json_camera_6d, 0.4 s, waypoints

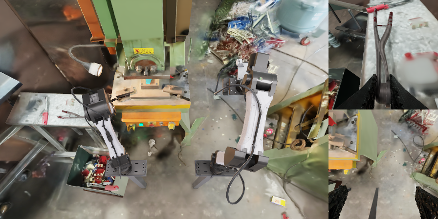R 308 -93 801, 4 -4 100, 100 -1 -4, 94. L -459 42 1152, -84 20 51, 14 -82 56, 20. Camera 984, -2 -48 -88
{"right": {"position": [0.308, -0.093, 0.801], "rotation": [-0.011, -0.999, -0.042, 0.999, -0.010, -0.041], "gripper": 0.094}, "left": {"position": [-0.459, 0.042, 1.152], "rotation": [-0.529, -0.535, -0.659, 0.139, -0.820, 0.555], "gripper": 0.020}}

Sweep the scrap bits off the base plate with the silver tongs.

{"right": {"position": [0.308, -0.093, 0.801], "rotation": [-0.011, -0.999, -0.042, 0.999, -0.009, -0.041], "gripper": 0.094}, "left": {"position": [-0.444, 0.013, 1.090], "rotation": [-0.431, -0.781, -0.451, 0.365, -0.608, 0.705], "gripper": 0.000}}
